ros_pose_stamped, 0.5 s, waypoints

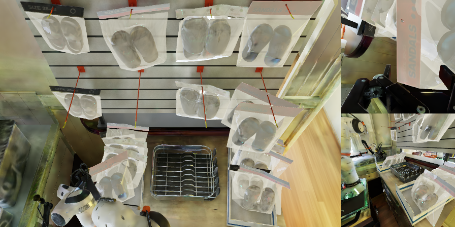R 515 440 196, 81 -10 -58, -56 -40 -72, 76. Camera -16 2 1504, 59 2 -80, 3 -100 0
pose: {position: {x: 0.5152, y: 0.4399, z: 0.1960}, orientation: {x: -0.731, y: 0.504, z: -0.407, w: 0.214}}
gripper: {position: 0.0762}

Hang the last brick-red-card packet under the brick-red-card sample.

pose: {position: {x: 0.5720, y: 0.4421, z: 0.1605}, orientation: {x: -0.728, y: 0.505, z: -0.419, w: 0.200}}
gripper: {position: 0.0764}
